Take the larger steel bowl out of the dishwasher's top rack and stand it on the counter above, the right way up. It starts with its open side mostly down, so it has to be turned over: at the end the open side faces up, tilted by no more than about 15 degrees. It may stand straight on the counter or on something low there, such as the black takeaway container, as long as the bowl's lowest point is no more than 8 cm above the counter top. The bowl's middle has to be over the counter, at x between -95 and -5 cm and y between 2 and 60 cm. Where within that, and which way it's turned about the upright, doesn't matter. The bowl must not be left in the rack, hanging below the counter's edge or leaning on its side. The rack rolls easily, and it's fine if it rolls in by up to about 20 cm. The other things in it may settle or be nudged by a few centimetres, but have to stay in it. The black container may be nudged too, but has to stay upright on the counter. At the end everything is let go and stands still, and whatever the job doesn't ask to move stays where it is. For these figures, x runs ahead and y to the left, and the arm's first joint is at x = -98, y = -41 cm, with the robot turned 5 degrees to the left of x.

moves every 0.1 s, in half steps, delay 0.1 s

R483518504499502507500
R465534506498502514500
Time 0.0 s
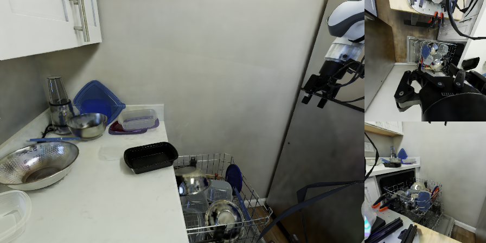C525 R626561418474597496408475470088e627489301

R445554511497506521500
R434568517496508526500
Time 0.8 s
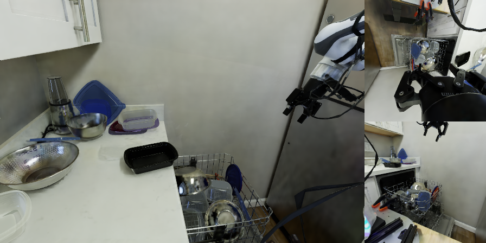C525 R610578420454589493414454479088e626489309

R451560516500510518500
R449562519501510520500
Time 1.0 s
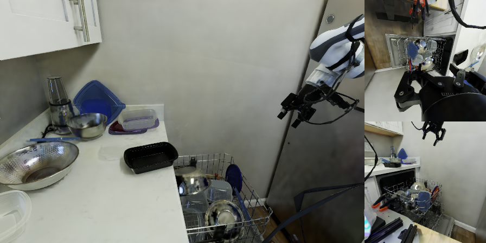C525 R606583421450586493416450481088e626489311

R443570519501512523500
R454560516500510518500
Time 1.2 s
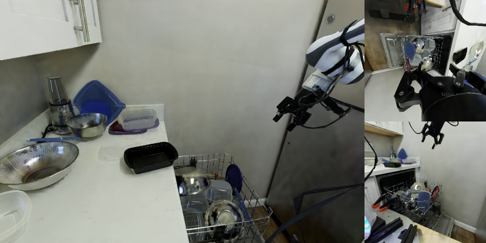C525 R602587422446584494418445483088e625489314

R457564515500510518500
R454566518500512518500
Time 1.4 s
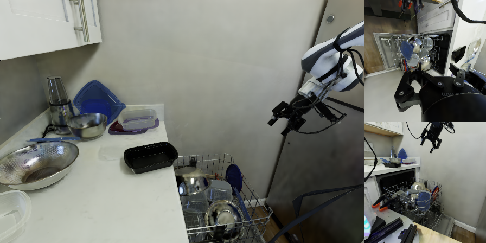C525 R598592423442581494420442486088e624489317

R447572520500514518500
R459560517501510514500
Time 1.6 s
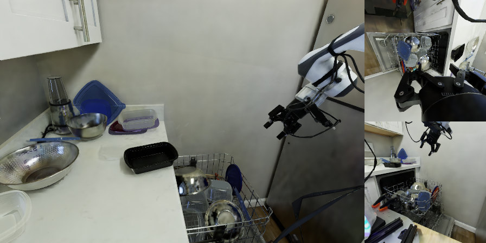C525 R594597424438578496423438489088e623490320

R459566517499512513500
R456568520501514514500
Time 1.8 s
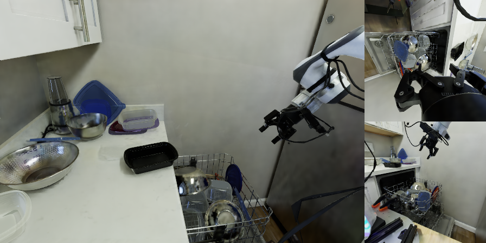C525 R591602424435576496424435492088e621490324

R452576521500516516500
R464564516499512513500
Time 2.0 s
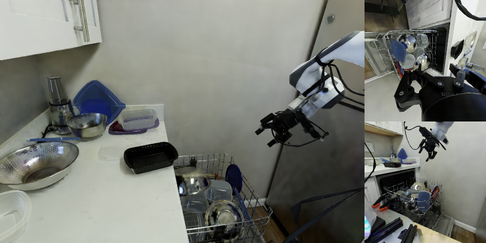C525 R587606426432573498427432495088e619491328

R463568518499514513500
R460572521499516513500
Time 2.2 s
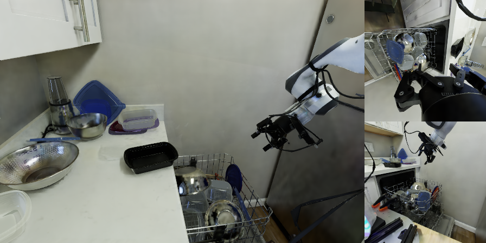C525 R585611426429571499429429498088e617492332

R453578523501520514500
R463568518499516510500
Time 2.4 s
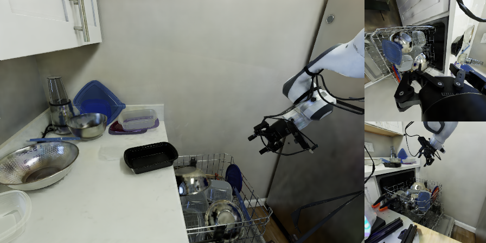C525 R581616428426567502433426502088e615493336

R463572518499518510500
R463574521499520510500
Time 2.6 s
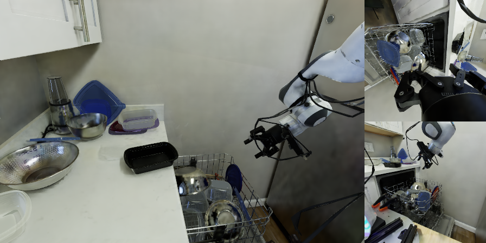C525 R578621428424565504435424505088e613495340

R458580524501522511500
R467568519499518507500
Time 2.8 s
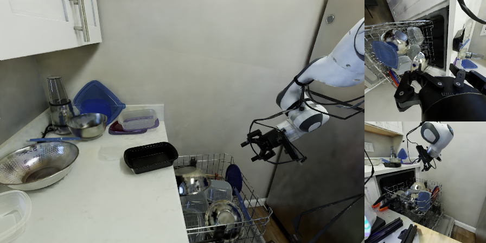C525 R575626430422562508438422509088e611497344

R467574519499518504500
R465576525499522504500
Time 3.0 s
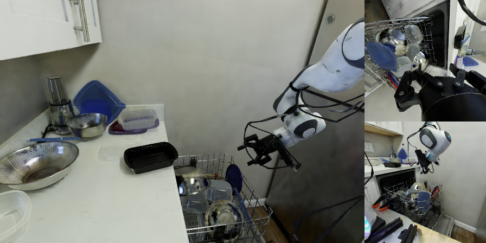C525 R572631430421561510440421513088e609499348

R459582531500524506500
R468568528500520503500
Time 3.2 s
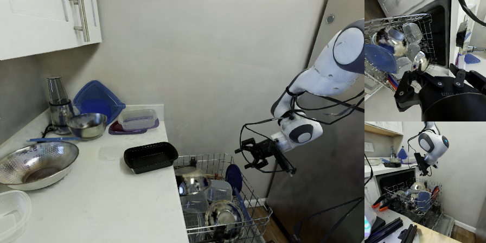C525 R569636431420559515443419517088e607502352

R469576529499520502500
R469578532498524499500
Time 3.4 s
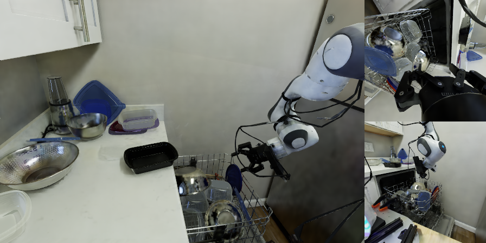C525 R566641432420558517445419520088e604504355

R464586535498526499500
R471572527498520499500
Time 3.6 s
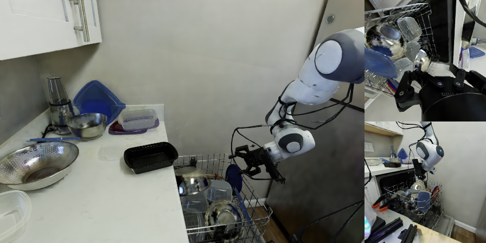C525 R564646434421557522448418524088e602507358

R471578527497522497500
R472582532497526497500
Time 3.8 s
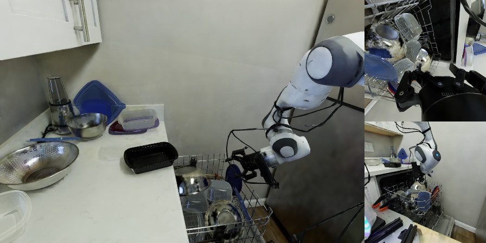C525 R561652434422557525449419528088e600511361

R470590535497532497500
R475576526498524496500
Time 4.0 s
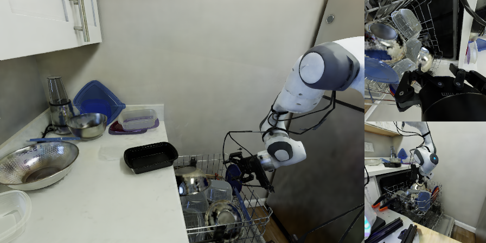C525 R559657436424557530452419533088e597514364

R475580526497526495500
R478576528497526495500
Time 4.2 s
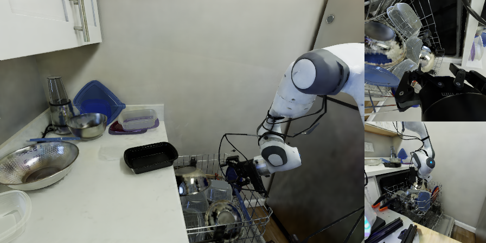C525 R556662437426558534454419536088e595517366

R478572531497528495500
R482568527497526495500
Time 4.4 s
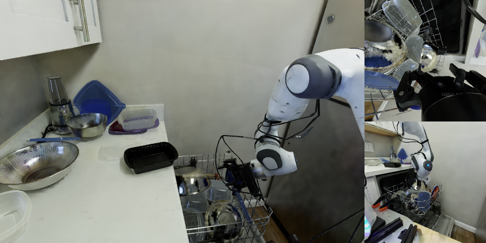C525 R554667439428558539457419540088e592521368

R484560524497522495500
R490550520497518495500
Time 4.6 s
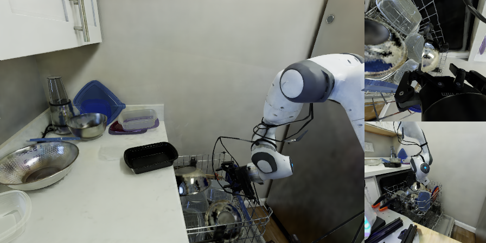C525 R553671440431559542459420544088e590524370

R494542519497516495500
R498528514500512494500
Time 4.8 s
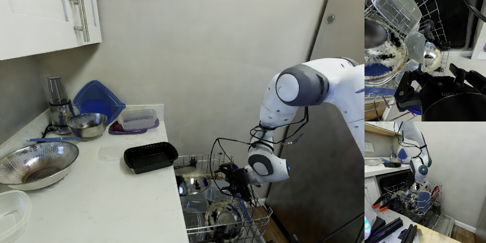C525 R552674441432559544460420546088e589526371

R499524513500510494500
R499522510500510494500
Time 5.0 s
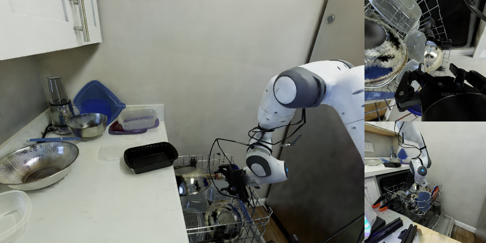C525 R551675441433559545461421547088e588527371

R498524511500512494500
R496526510497510495500
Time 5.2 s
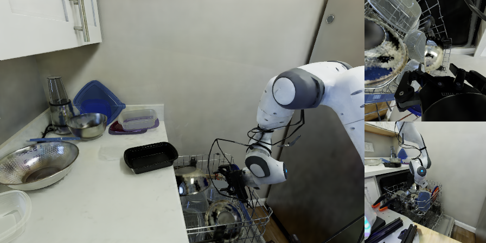C525 R551676442434559546462421548088e588528372

R496524507497510495500
R499522507497508495500
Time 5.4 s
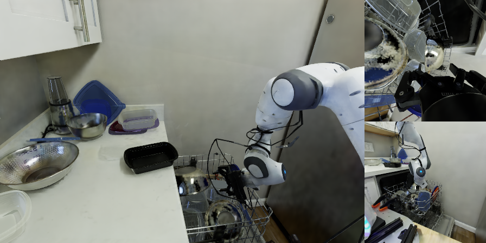C525 R551678442435560547463421549088e587529372

R500518506498508496500
R502514504500506494500
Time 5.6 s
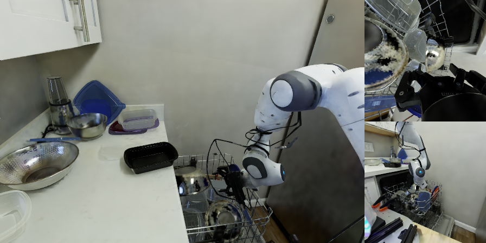C525 R550678443436560547463421550088e587530372

R502510504500506494500
R502508504500504494500
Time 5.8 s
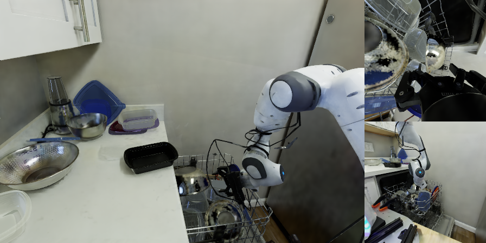C525 R550679443436560548464421550088e587530372

R502508504
R505508504
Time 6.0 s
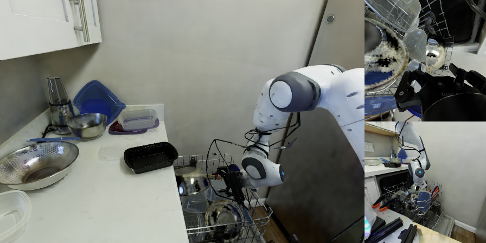C525 R550679443437560548463422550088e586530372

R503506503
R502504501
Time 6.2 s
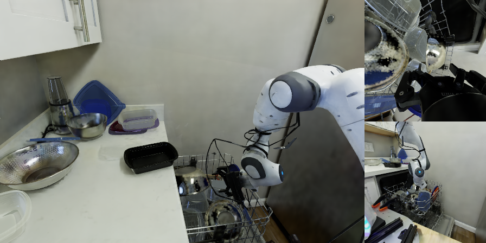C525 R551679443438561549463422551088e586530372

hold
hold
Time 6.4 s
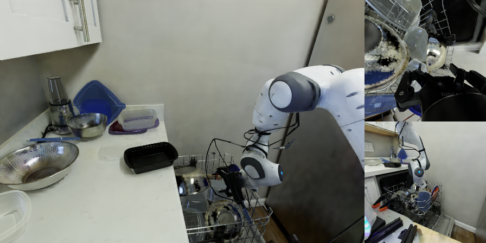C525 R551680443438562549462422551088e586530372

hold
hold
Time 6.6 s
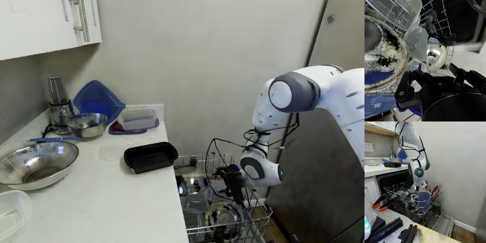C525 R551680443438562549462422551088e586530372

R497510503500500500460
R493518505500500500460
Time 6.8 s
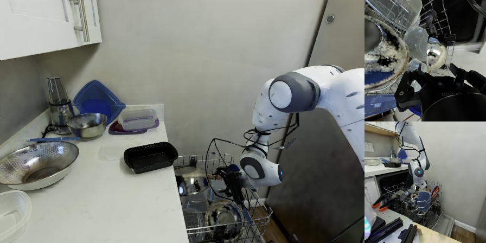C525 R551680443438562549462422551085e586530372

R484538510500500500460
R477554514500500500466
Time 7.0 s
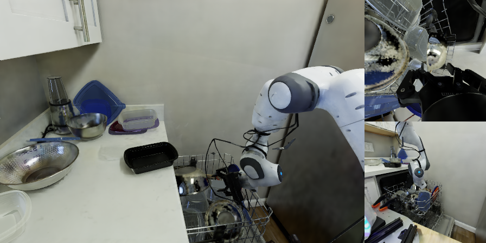C525 R550681444438562549462422551065e586532373

R467566519500498500476
R462572525500498500485
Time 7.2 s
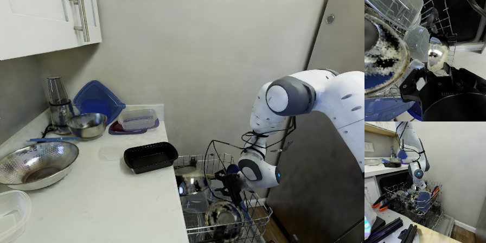C525 R548685445438562549463422551046e585535374

R461566529501498498495
R462558531
